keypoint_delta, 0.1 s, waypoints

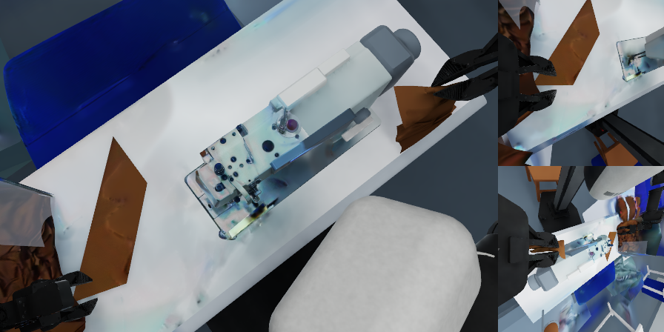R 308 652 266, -56 82 -8, -21 -5 98, 9. L -342 960 -73, 38 91 14, 33 0 -94, 35. Camera 1015, 0 98 21, 100 0 0

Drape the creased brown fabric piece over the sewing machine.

R500499500499500510503501492 L500501499499499507501499498
